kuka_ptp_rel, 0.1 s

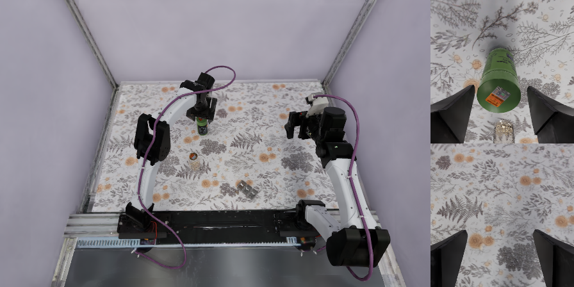R joints -3 53 49 -24 -14 -4, 307 -281 242, 87 19 -46, 19 -98 -4, 87. L joints -28 129 116 -57 -6 -15, 440 85 100, 36 -7 -93, -21 -98 0, 69. Camera -196 25 966, 51 0 -86, -1 -100 -1

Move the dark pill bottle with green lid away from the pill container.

L: PTP_REL {A1 -0.04, A2 0.09, A3 0.12, A4 -0.11, A5 -0.04, A6 -0.02}
L: GRIP(64.3)
